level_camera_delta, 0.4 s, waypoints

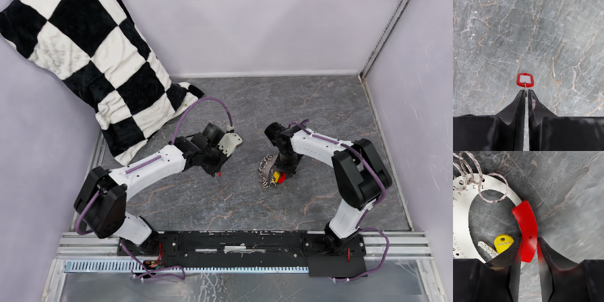R 187 939 416, 20 97 14, 84 -10 -53, 18. L -57 864 408, 40 86 30, 61 -1 -79, 2. Camera 956, -3 88 48, 100 3 0

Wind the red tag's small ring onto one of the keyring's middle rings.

R450487508512545503482 L500500500500499500498
